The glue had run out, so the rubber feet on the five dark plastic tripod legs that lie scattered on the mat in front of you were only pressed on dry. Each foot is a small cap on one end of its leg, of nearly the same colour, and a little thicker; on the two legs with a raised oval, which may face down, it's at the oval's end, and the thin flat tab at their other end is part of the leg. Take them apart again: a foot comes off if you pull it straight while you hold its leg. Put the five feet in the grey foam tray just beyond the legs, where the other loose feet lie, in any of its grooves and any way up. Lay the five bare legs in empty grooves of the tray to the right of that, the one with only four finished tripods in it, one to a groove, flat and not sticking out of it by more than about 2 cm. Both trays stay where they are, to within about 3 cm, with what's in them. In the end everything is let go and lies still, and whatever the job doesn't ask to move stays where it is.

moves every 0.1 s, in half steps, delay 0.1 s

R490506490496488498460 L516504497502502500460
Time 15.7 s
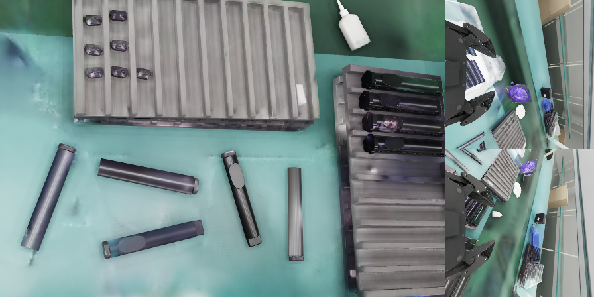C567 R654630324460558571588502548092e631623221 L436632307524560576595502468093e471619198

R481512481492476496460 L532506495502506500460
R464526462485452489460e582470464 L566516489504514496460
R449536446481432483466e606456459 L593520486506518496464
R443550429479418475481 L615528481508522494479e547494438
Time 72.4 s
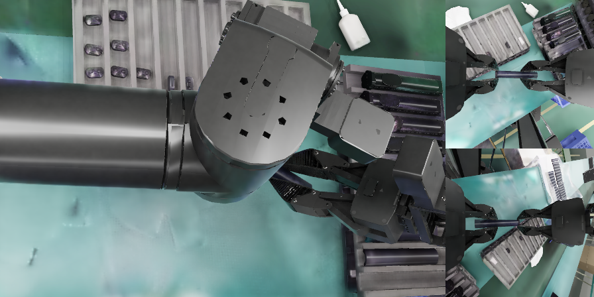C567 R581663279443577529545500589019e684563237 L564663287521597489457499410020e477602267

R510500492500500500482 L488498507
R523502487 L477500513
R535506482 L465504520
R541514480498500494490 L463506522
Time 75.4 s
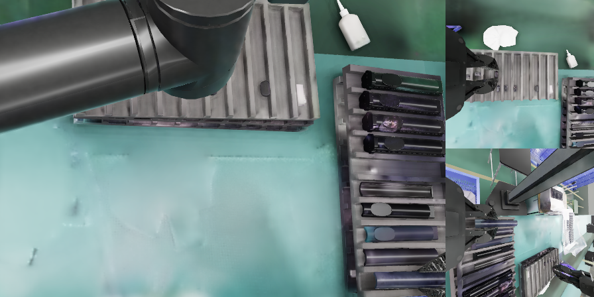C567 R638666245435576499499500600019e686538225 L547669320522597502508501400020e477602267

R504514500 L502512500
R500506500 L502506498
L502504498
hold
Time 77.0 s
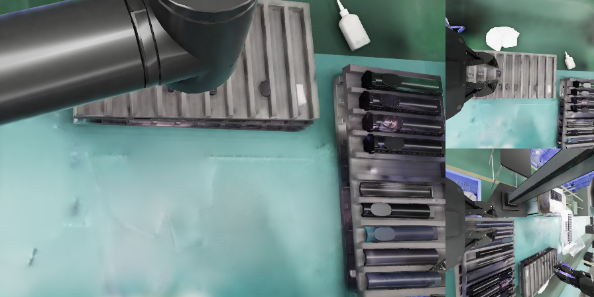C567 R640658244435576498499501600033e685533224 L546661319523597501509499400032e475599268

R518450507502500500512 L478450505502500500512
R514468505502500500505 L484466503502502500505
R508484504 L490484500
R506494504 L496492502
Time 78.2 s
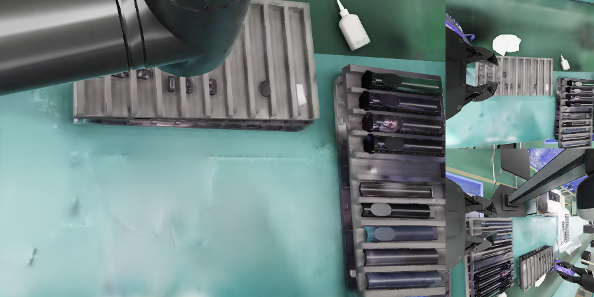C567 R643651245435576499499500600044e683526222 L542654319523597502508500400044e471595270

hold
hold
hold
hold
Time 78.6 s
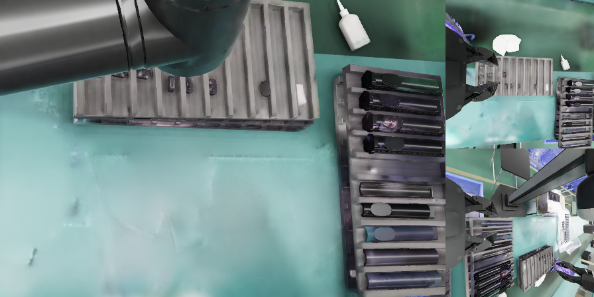C567 R643651245435576499499500600044e683526222 L542654319523597502508500400044e471595270

done
